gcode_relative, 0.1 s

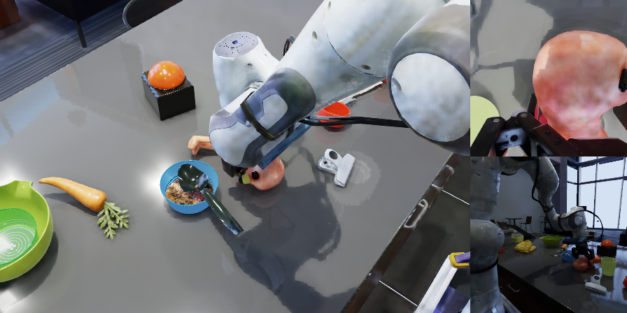R 501 -168 25, -2 -17 -99, 15 97 -17, 76. Camera 128 346 760, 43 -51 -74, -77 -64 0

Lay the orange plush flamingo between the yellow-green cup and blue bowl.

G91 G1 X0.1 Y0.1 Z0.7 A0.0 B0.2 C-0.1 S83.9
